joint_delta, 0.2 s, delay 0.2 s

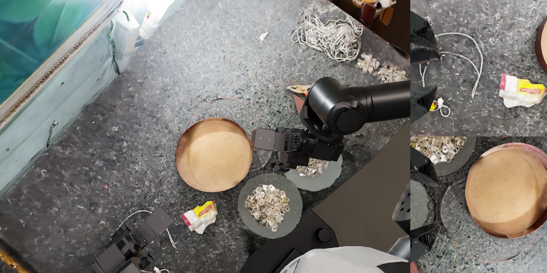R joints -13 -68 30 -134 -109 70 -54, 261 -244 88, 21 7 -98, 57 -82 7, 62. L joints -52 51 -78 -127 -30 70 -85, 356 189 90, -1 -1 -100, -100 9 1, 61. Camera 303 -12 1103, 12 -13 -98, -73 -69 0

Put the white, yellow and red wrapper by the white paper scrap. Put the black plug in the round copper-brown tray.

R188773824678244577191509 L567543585604579394596495
